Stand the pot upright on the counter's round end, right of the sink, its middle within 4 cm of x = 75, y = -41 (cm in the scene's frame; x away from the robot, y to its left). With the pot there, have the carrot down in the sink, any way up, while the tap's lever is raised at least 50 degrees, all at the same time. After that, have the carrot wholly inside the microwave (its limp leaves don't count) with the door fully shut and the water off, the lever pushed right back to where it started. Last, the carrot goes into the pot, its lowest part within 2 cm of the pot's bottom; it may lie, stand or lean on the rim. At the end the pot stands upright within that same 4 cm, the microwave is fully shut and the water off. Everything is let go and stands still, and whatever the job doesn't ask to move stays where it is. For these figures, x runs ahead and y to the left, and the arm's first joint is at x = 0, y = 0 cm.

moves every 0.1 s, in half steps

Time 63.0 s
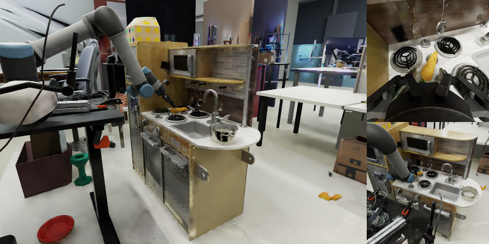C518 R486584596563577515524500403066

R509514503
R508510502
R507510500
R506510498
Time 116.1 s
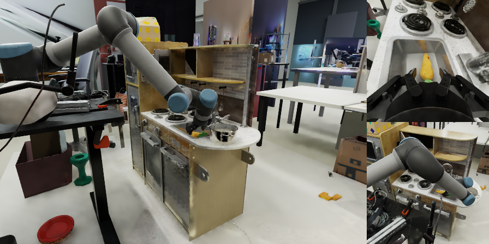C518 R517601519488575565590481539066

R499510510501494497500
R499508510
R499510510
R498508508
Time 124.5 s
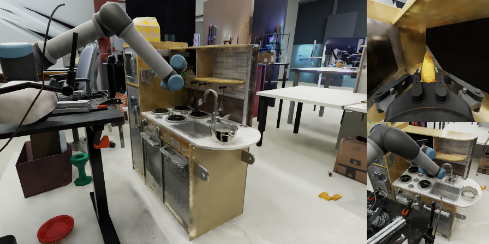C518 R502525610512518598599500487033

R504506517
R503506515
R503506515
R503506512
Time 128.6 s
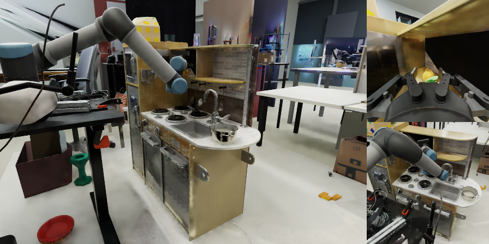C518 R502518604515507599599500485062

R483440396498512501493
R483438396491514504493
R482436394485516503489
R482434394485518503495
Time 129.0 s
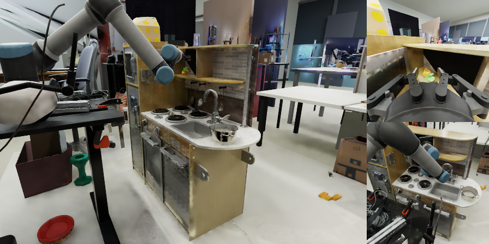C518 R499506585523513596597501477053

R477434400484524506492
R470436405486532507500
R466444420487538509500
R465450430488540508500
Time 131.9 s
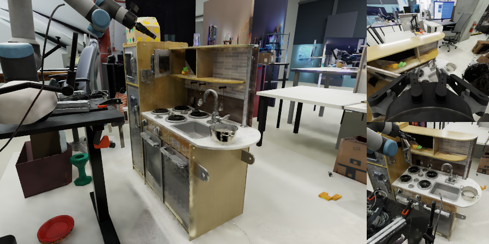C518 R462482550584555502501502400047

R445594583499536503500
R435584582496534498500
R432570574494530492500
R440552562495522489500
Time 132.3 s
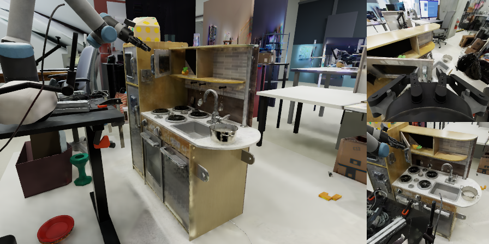C518 R450496564583552483480500402047

R459532539497514492500
R481514518499504496500
R496504505
hold
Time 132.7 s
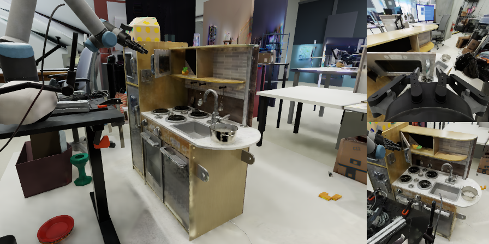C518 R446499567585550480477500403047

R501504502
R500504500
R500504500
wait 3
R506512498500502500494
R513520498500504500494
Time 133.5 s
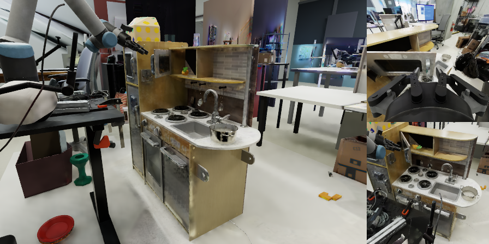C518 R447500567584550479476500403044

R519528497500504500495
R521526496
R520526494500502500500
R520524494
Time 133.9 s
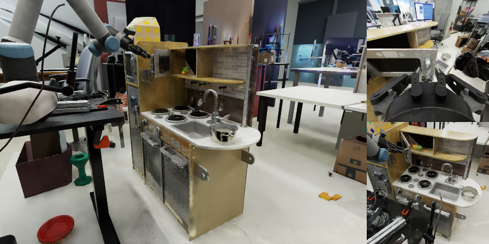C518 R450505566584550478475500403042

R521524496500504500500
R521524496
R523518494500500500500
R528512491500496500500
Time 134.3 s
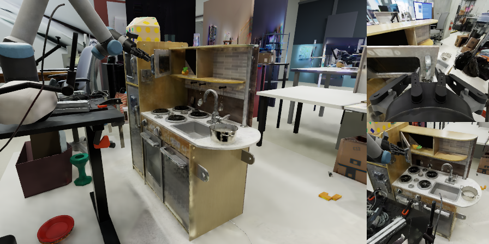C518 R454509566584550477474500403042

R532508491500492500500
R532510491500492500500
R531510492500490500500
R531510492500492500500
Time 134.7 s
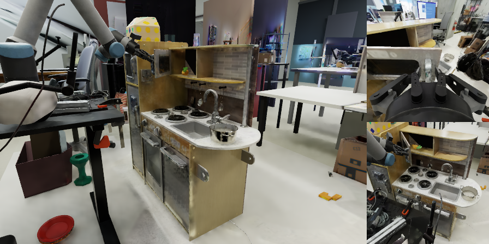C518 R460511564585550482479500402042

R528508491500492500500
R529506493500492500500
R529502493500488500500
R532500493500486500500
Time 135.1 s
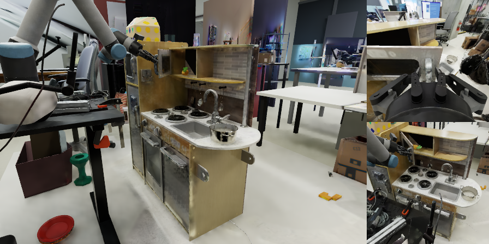C518 R465512563586550488486500401042

R533500492500486500500
R533502492500486500500
R533500492500488500500
R527500494500490500500
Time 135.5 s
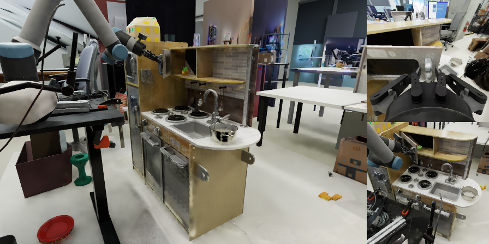C518 R471512562586550495494500400042

R527500497500490500500
R529500497500488500500
R535498498500486500500
R535498498500486500500
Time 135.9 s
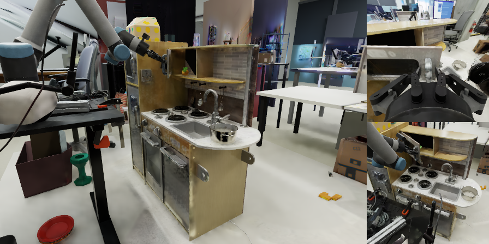C518 R476512562586550502502500400042

R535500498499486498500
R534500497499486498500
R528500498500490500500
R527498501500490500500
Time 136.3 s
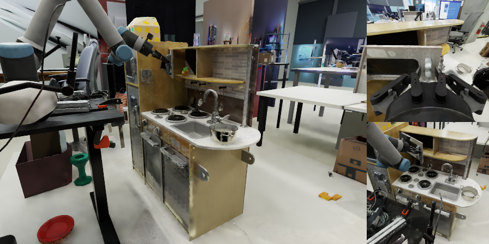C518 R481512561586550508510500400042

R530498502500488500500
R534498501500486500500
R534498501500486500500
R534500504500486500500
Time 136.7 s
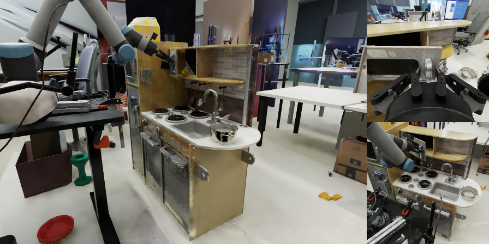C518 R486512562585550515517500401042

R536500503499486498500
R528500503500490500500
R528500503500490500500
R528500506500488500500
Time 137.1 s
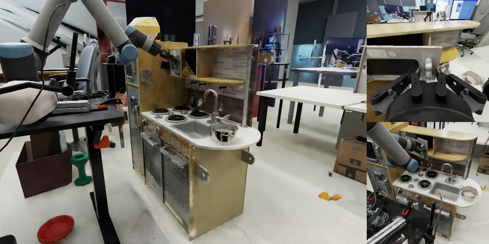C518 R492512563584550522525500403042

R533500507500486500500
R533500507500486500500
R532500505500488500500
R529500504499488498500
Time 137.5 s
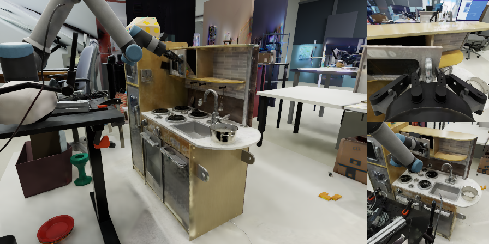C518 R498512564581550529534500406042

R528500506500490500500
R518500502500492500500
R517500503500494500500
R515500504500494500500
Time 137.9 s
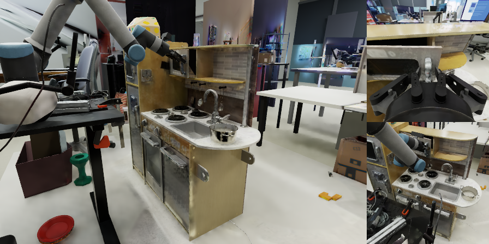C518 R501512565580550533538500408042

R519500507500492500500
R518500505500492500500
R515500504500494500500
R514500503500494500500
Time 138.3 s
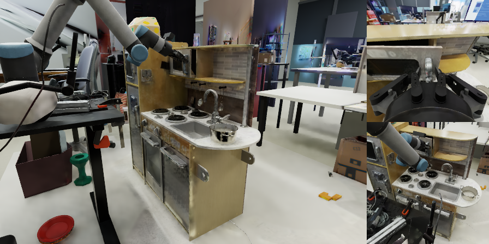C518 R504512566578550537542501409042

R512500504
R514500503499496498500
R511500502500496500500
R509500503
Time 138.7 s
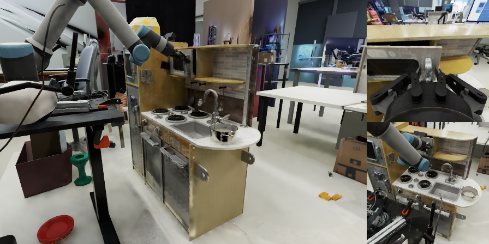C518 R506512567577550539545500411042

R508500502500496500500
R508500502
R507500500
R507500503500498500500
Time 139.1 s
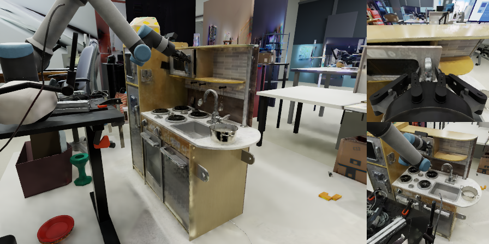C518 R507512568577550540546500411042

R507500503
R507500503500496500500
R507500500
R507500500
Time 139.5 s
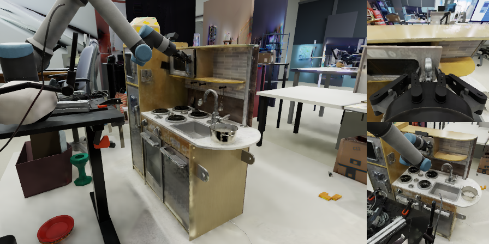C518 R508512568576550542548500412042

R507500500500498500500
R507500500
R506500501500496500500
R506500501
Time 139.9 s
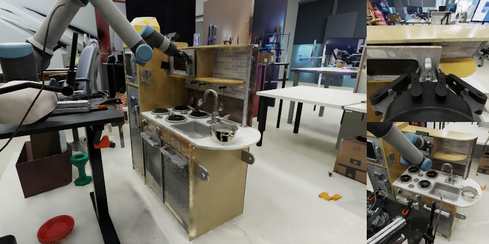C518 R509512568575550543549501413042

R506500501
R504500499
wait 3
R503500501
R506500501
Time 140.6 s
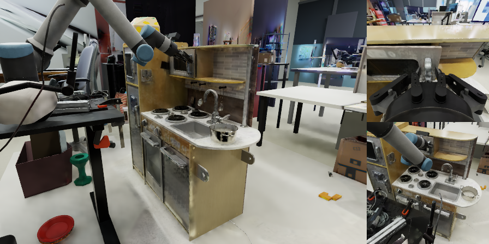C518 R510512569575550543550501413042

R506500501
R504500502
hold
hold
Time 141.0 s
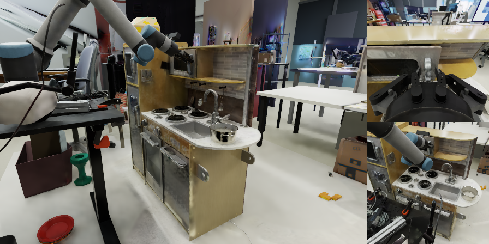C518 R511512569575550543550500413042

hold
R501500502
hold
R502500503
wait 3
R501500502
hold
R503500501
hold
R503500501
hold
R501500502
hold
R501500502
R503500501
hold
R500500500
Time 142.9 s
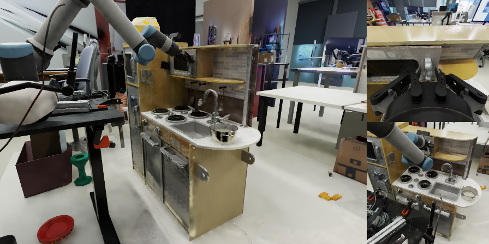C518 R511512570575550543550500413042

hold
R499500498
hold
R492500496
R487500492
R486498490
R489494491
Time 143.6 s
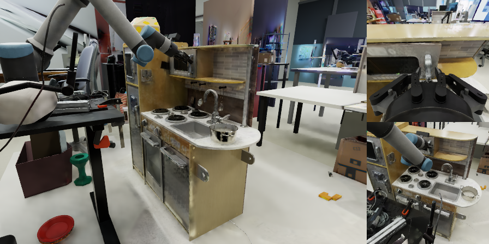C518 R510513569575550543549501413042

R493492493500500500490
R494492494500500500490
R498492497501500497484
R499492498501500497493
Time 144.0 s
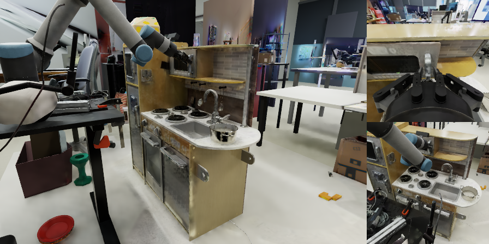C518 R509513568575551543549501413032

R499492498501500497490
R499496498
R499496498500500500492
R499496498500500500495
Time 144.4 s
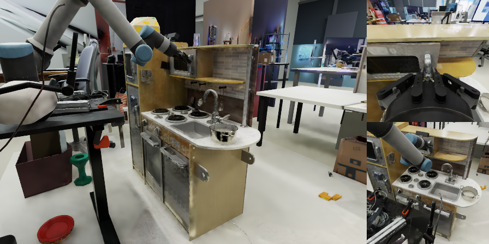C518 R509512568575550543549501413020

R499496498500500500490
R499496498500500500493
R500496500500500500483
R499498498500500500483
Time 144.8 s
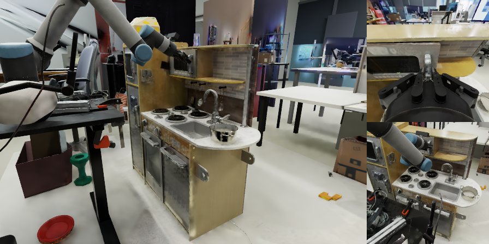C518 R508512568575550543549501413018

R488498493500504500483
R478498488500510500490
R476498489500512500490
R476498489501512497490
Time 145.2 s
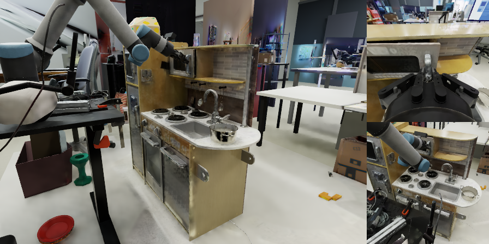C518 R505512566577550539545501411017

R474498491501512497490
R471498488500514500490
R471498488500514500490
R477498491500510500490
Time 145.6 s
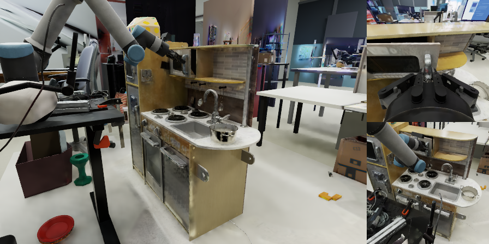C518 R500512564580550533538500408017

R476498492500510500490
R474498493500512500490
R469498489500516500490
R470496491500514500490
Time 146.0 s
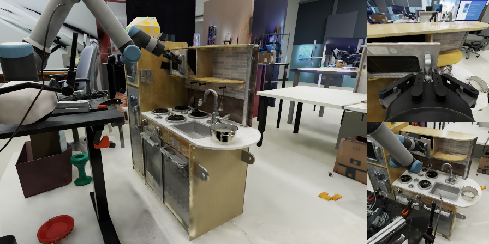C518 R495512563582550527531500405017

R468498492500514500490
R476498492500510500490
R475496495500512500490
R473498496500512500490
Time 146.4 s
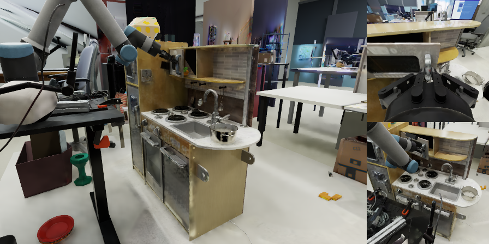C518 R490512562584551521525500403017

R469498494500516500490
R468498495502514499490
R467498493500514500490
R475498495500512500490
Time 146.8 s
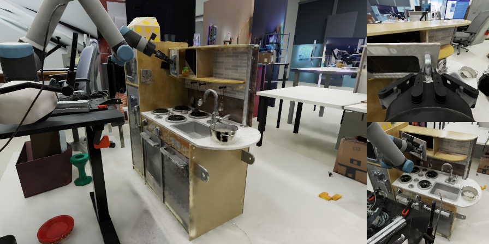C518 R484512561585550514516501401017

R474498498500512500490
R474498498502512499490
R467498498499514498490
R467498498499514498490
